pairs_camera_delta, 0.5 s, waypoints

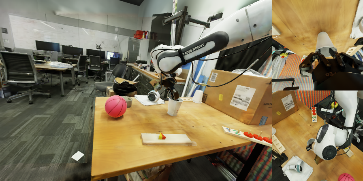R 250 63 699, 41 86 31, -7 -31 95, 39. Camera 330, 13 -95 -29

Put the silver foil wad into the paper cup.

position x=+6 y=-42 z=-13 rotation rx=-0.4 ry=-0.2 rz=+0.8 grip=+40
